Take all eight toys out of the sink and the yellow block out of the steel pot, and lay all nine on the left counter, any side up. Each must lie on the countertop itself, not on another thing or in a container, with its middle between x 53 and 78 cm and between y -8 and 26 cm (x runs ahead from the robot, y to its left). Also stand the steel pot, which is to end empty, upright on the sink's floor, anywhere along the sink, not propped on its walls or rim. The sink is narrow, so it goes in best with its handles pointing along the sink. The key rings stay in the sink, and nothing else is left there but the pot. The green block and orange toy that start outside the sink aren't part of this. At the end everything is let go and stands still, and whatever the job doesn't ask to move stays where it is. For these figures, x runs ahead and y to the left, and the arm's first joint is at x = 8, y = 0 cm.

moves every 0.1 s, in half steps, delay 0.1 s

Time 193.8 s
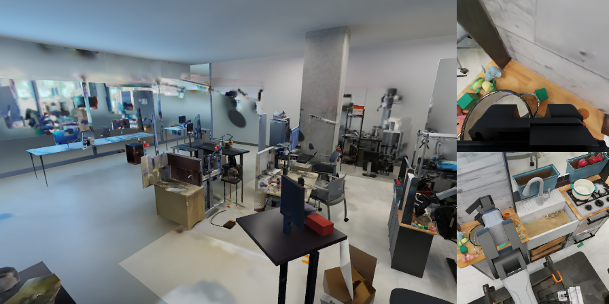C515 R999815783437577501502500600013

R506508499499500498488
R504508500
R504508500
R504506500
R504506500
R504506500
R504506498
R504506498
R504506498
R504506498
R504506498
R504504498
R504504498
R504504498
R503504497
R503504497
R504504498
R504504498
R502504499
R502504499
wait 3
R496480502501502502490
R493460503502502504490
R494444505502504504490
R493428508503508505490
R494406507504512505490
R492386510504514505490
R495354522505522506490
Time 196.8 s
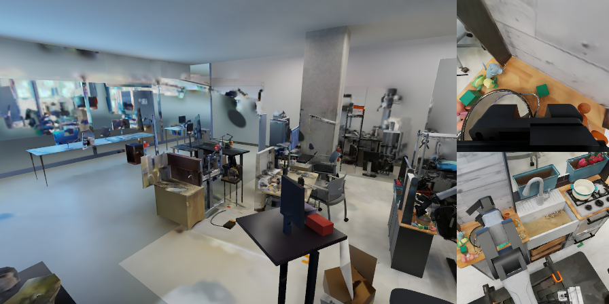C515 R999816782440580501504502600012

R479356525508518514490
R465360529509514520490
R469342534510518522490
R474358530508516518490
R493358543508520518490
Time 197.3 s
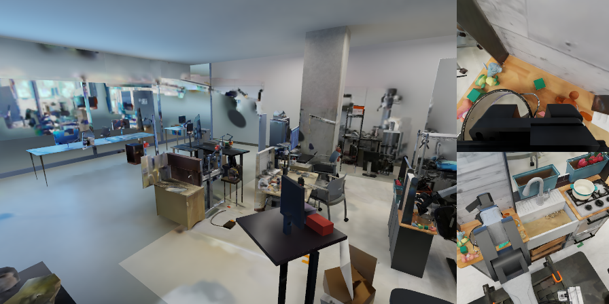C515 R999808782445583506513502599012

R509358558510526517490
R527358569509530516490
R513368567510526517490
R520378572510528517490
R526388572511530515490
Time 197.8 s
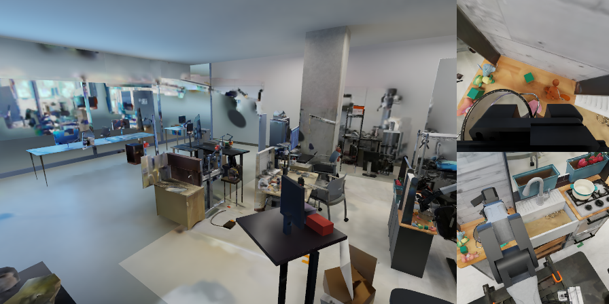C515 R999802788447584512524501597012

R537392576511534515490
R520394568512528517490
R521392574512530517490
R522392578515532517490
R532394584515534517490
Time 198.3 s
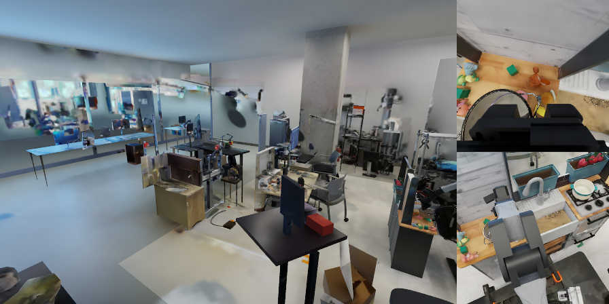C515 R999801796454586520539499592012

R538398593514538516490
R541400598516538515490
R540402596515538513490
R540406596515538513490
R537410595515538513490
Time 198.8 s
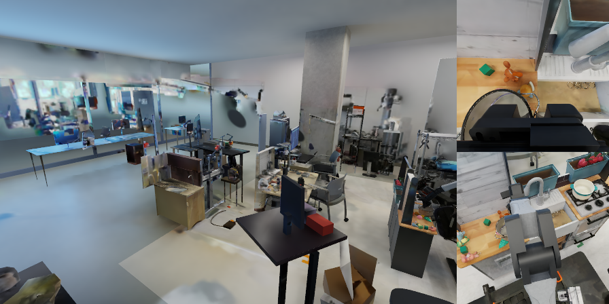C515 R999802809463588530558497581012

R533412601517538514490
R514412584517528514490
R511420587517526514490
R515432590514528511490
R525446598513530509490
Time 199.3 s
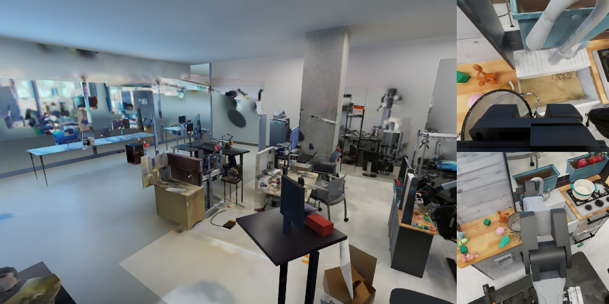C515 R999800818469587538570494572012

R521454585513526509490
R529468581510526508490
R529474581510524507490
R526476589510524507490
R521466580510522508490
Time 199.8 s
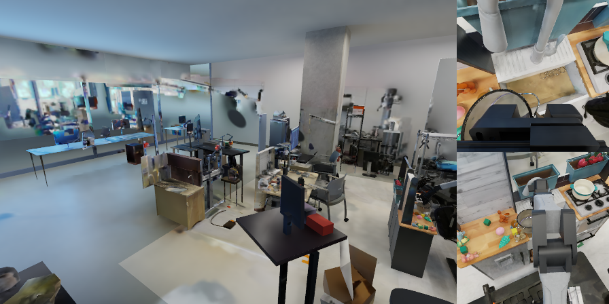C515 R999805830477589541579492561012

R519462579513520509490
R513456576513518509490
R506454574515516509490
R505454568515514509490
R502452563513512509490
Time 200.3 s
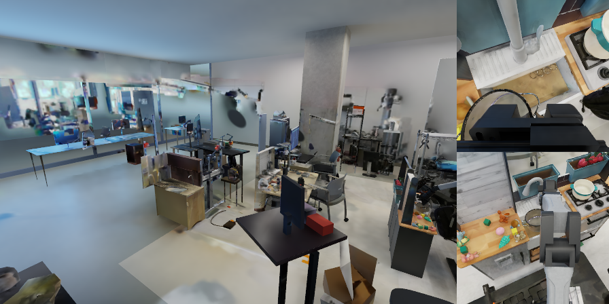C515 R999809837482589542583491555012

R499454555514510511490
R495454551514508511490
R492456550514508511490
R489456549514508511490
R490456551516506510490
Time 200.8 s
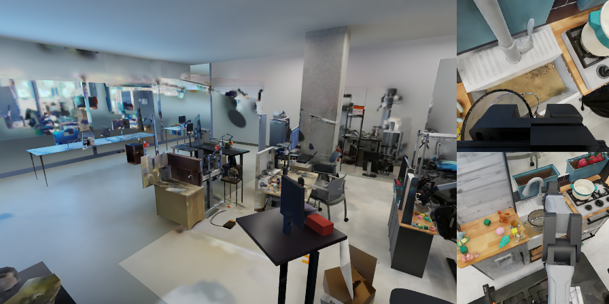C515 R999812839484590542584491553012

R490454551517506512490
R488448552517506512490
R489442547516506510490
R488442545514506511490
R485440544514506511490
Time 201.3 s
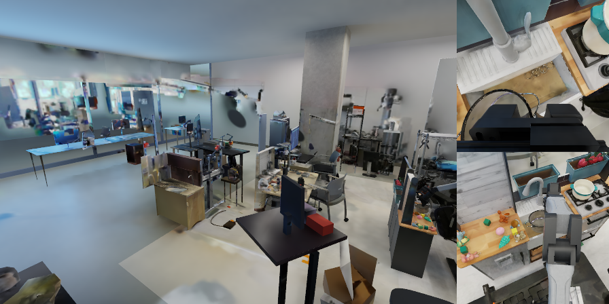C515 R999814840484589542585491552012

R485440544514506511490
R487440543514506511490
R488446536513504509490
R493460523508504507490
R493468514507502506490
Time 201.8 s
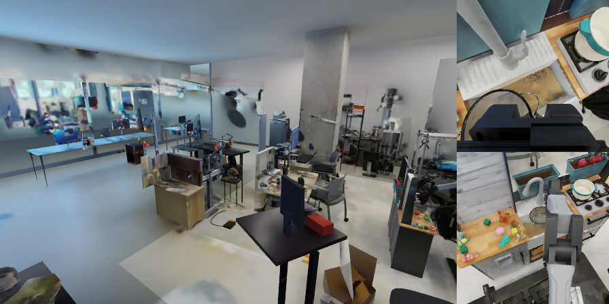C515 R999811844483587545586491550012

R491470513507500506490
R492472510506500504490
R493474508
R494474507
R494476507
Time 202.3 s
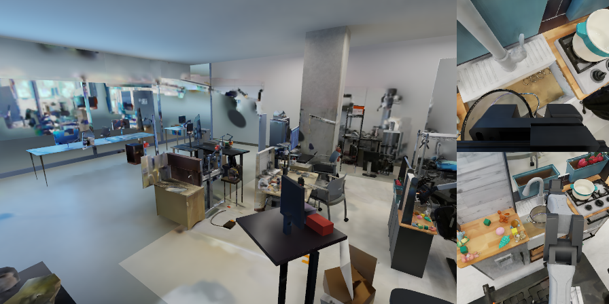C515 R999810845482587547587491549012

R495480504
R496490502
hold
R500510496
R500512496
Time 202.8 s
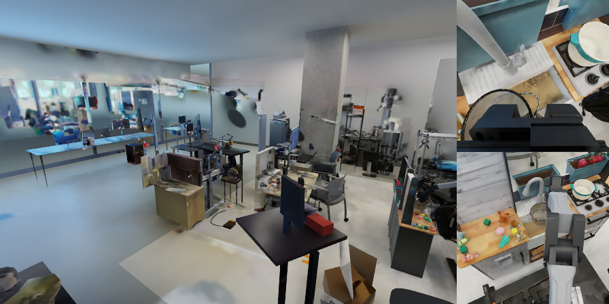C515 R999806846481585549587491549012

R500512496
R500510496
R500510496
R500510496
R500510496
R500510496
R494530492
R489548490499496498490
R494570487
R503596479494498492490
R511618466489498490490
R516628462486498489490
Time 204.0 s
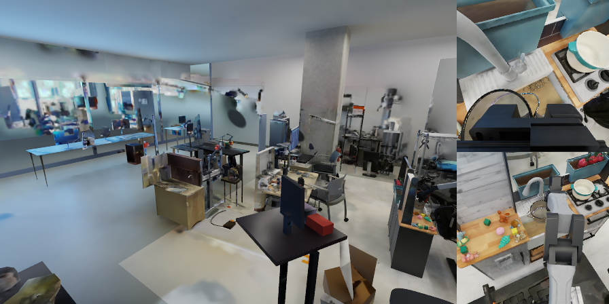C515 R999808849478582553587491549012

R516614464488498488490
R517600466491498489490
R514588469491498491490
R514584469491498491490
R514586467491498491490
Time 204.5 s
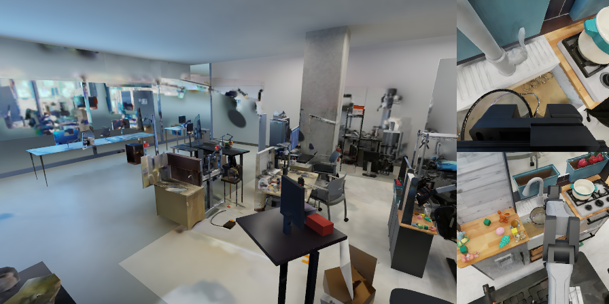C515 R999820848480583552587491549012

R514588469491498491490
R514586469491498491490
R513582470491498491490
R511568475492498493490
R507560481495498494490
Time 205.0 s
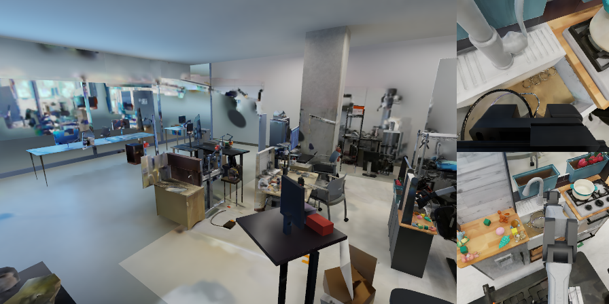C515 R999829845481585550587491549012

R503552488497498495490
R502546490
R501544493
R501546493
R504546494
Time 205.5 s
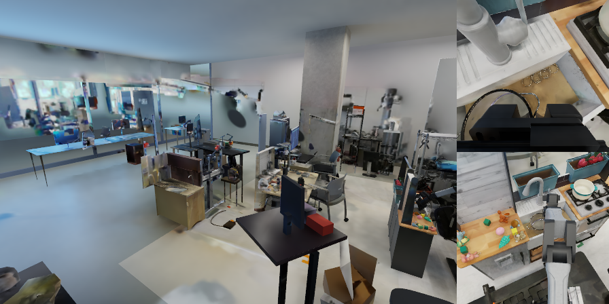C515 R999832846481584551587491549012

R509548491497500495490
R510546489496500495490
R511542486496500495490
R509536487496500495490
R509534487496500495490
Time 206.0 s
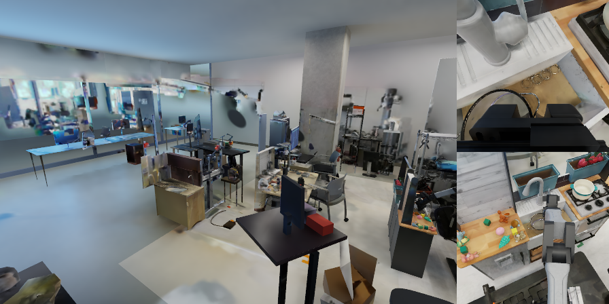C515 R999834847481584551587491549012

R509534487
R509534487
R509530487
R507522492
R504510498
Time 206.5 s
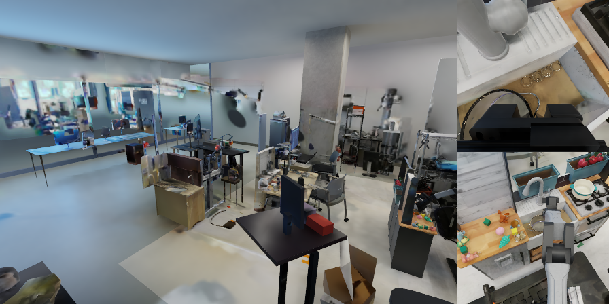C515 R999837845481585550587491549012

R505508496
R504508494
R506508493
R505508496
R504508494
R505508496
R505508496
R505508496
R505506496
R505506496
R505506496
R505506496
R505506496
R505506496
R503506497
R503506497
R503504497
R501502497
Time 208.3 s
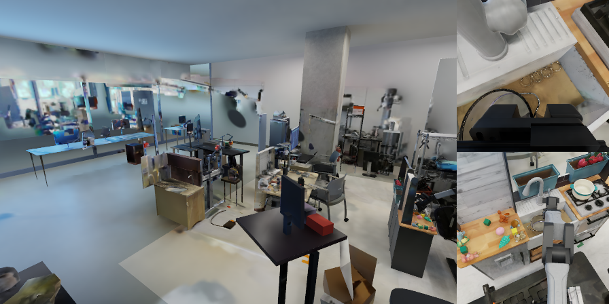C515 R999837846482585550587490548012

R501504497
R501502497500498500519
R501502497500498500519
R500504496499498498517
R496498500
R492486506
R491484509503502505500
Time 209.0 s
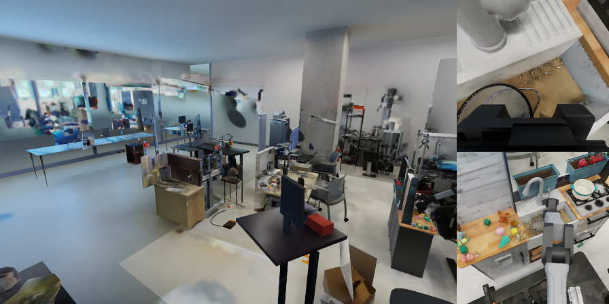C515 R999840844484586549586488550030

R490484507503502505500
R492486506
R492486506
R492486506
R489464514503500507500
R484440523506500508500
R484424527506498508500
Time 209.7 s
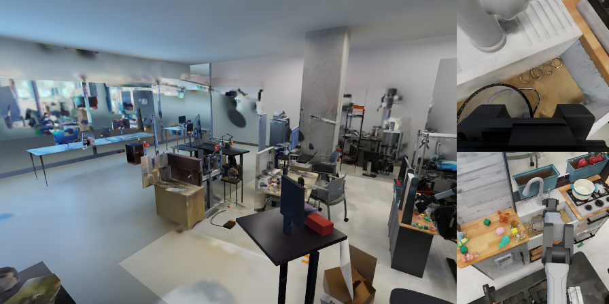C515 R999840844483586549586489549030

R484410532506496508500
R483396530504492509500
R480390529504488509500
R477376517500482509500
R477366508498478510500
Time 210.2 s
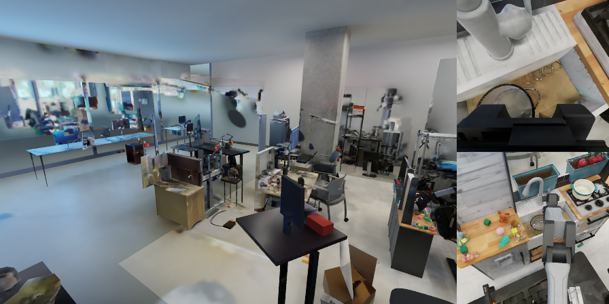C515 R999831843481588544585492552030

R470356492499472512500
R466350474498470514500
R468372453498474510500
R470398444499480507500
R470426439498486505500
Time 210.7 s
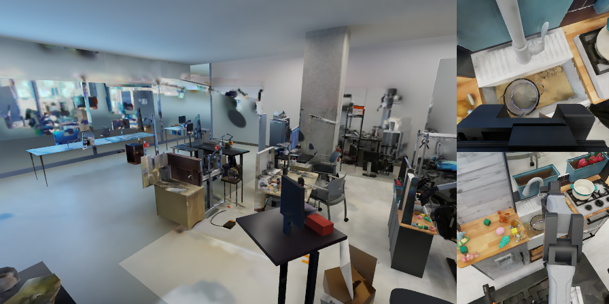C515 R999810837473589536578499562030

R470440439500490504500
R475442450503494505500
R481440463504496505500
R482438475505500506500
R484444490508500507500
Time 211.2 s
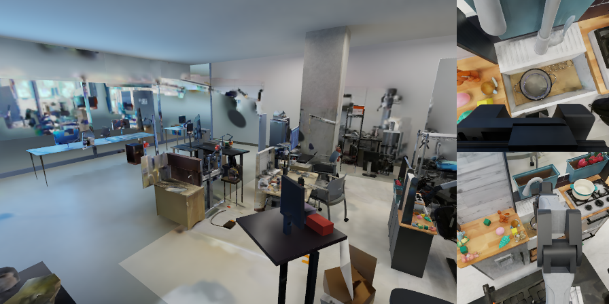C515 R999804822472591530574501567030

R492436488507502506500
R499424483507502506500
R498432490507500506500
R494442501509500505500
R492460506506500504500
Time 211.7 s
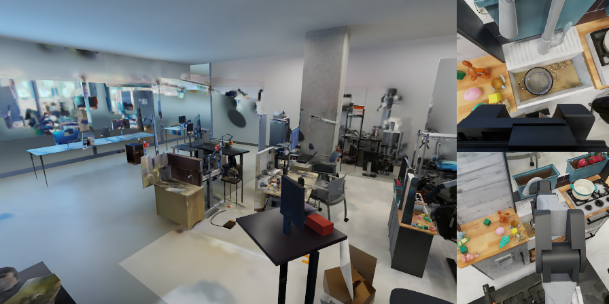C515 R999797819470590532575501567030

R495472504
R495474504
R495474504
R495474504
R495478504
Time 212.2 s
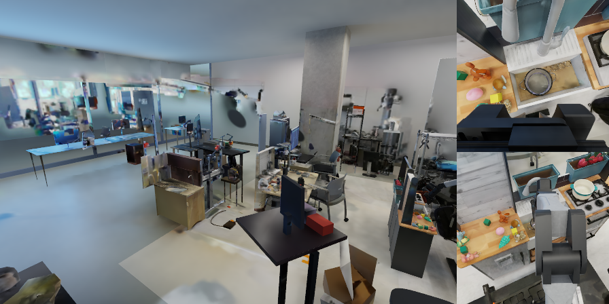C515 R999796819470590532575501567030

R495484504
R498496501
hold
hold
hold
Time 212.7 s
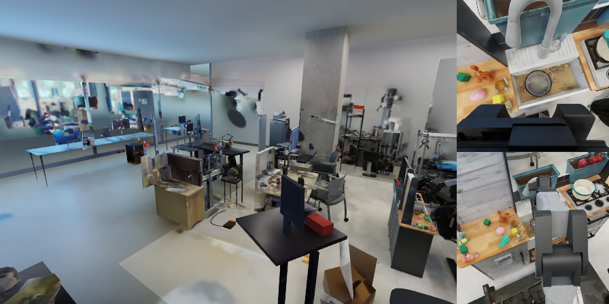C515 R999793819469589533575501567030

hold
hold
hold
hold
hold
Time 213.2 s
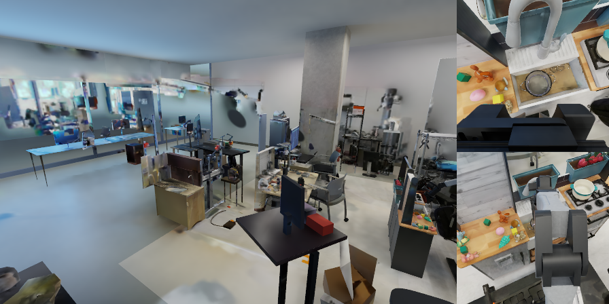C515 R999793819469589533575501567030

hold
hold
hold
hold
hold
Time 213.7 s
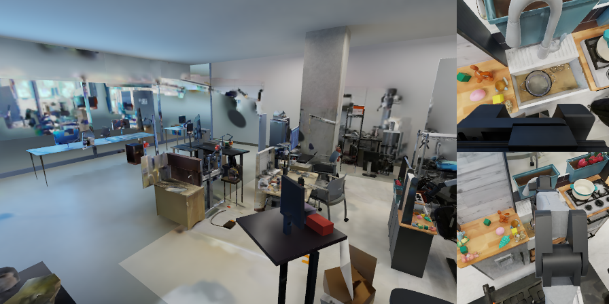C515 R999793819469589533575501567030

done
